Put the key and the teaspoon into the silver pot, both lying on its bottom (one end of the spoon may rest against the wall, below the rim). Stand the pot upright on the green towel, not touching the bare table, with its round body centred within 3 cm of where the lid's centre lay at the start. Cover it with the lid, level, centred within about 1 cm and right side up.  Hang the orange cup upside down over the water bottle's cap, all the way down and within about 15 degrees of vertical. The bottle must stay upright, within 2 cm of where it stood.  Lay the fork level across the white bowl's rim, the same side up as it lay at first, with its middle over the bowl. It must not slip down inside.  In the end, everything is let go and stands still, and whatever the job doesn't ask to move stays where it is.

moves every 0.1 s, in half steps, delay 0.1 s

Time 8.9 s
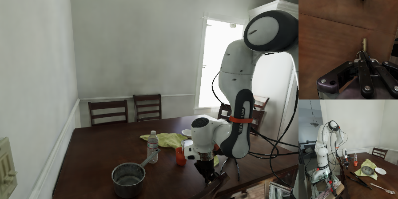C512 R574642405527595516554499416000e590476363

R478398484
R483396486504498504537
R491404487504498504537
R499428488504496504534
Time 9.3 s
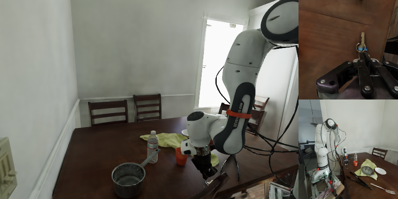C512 R570633404528595516554498416007e595472357

R503450490502496504525
R505466492502498504516
R505474494500498504507
R502478498
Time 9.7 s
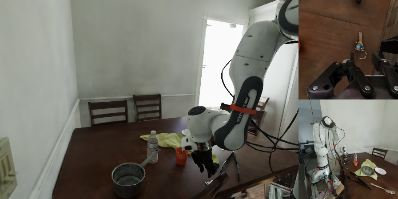C512 R570628403527595516554499416037e600469352

R502478500
R502478500
R502482500
R504488500
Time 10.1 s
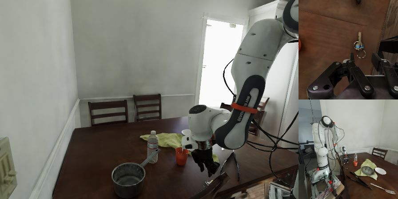C512 R570626402526595516555499417037e602468351

R504496500
hold
R500504502
R498506502
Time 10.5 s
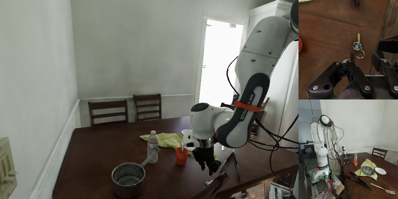C512 R571625402526595517555500417037e604467349

R496506502
R496506502
R498506502
R498506502
R498506504
R498506504
R498504504
R496502504
R495502506
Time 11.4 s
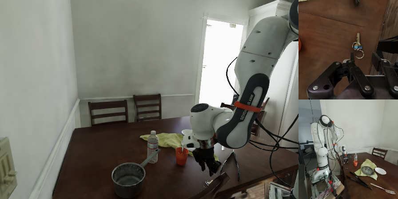C512 R571625402526595516555499417037e604467349

R496500504
R498500502
R498500500
hold
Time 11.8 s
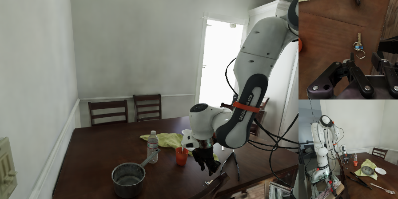C512 R570625402526595517555499417037e603468350

hold
R506526503
R514548505502498500500
R514548505
R517556508
R513554509500498502500
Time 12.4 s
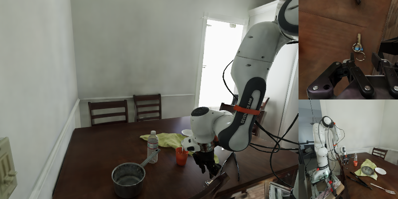C512 R572630402526595517556499417037e600469353

R511550513
R511544513
R507530511
R505524509
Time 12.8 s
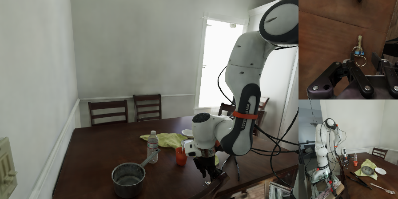C512 R574636403526595516557499418037e595472359

R503520508
R503520508
R503520506
R503522506
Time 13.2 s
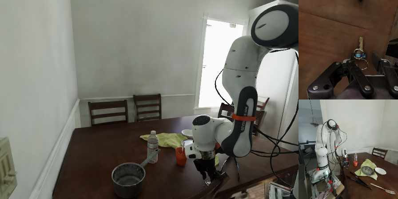C512 R575639404526595516557499418037e592475362

R503520506
R502516504
R500510504
R498504502
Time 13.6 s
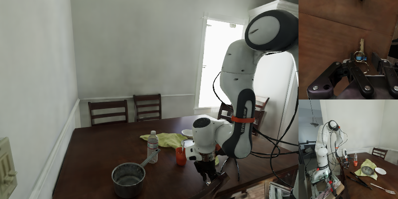C512 R575642404526595516557499418037e590476364

hold
hold
hold
R498498500504498500463
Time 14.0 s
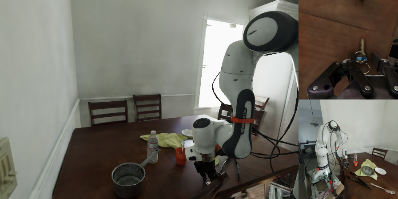C512 R575642405525595516557499418037e590477365

R498500500502498500463
R498500498502500500466
R498500498500500500475
R500500498500500500479
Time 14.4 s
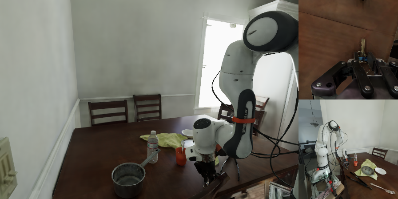C512 R575642405525595518557500418021e589477364

R500500500500500500479
R502500500500500500479
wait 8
R498496498
R498490498
R485460492500504500490
R471430489500506502490
R447422487500516504490
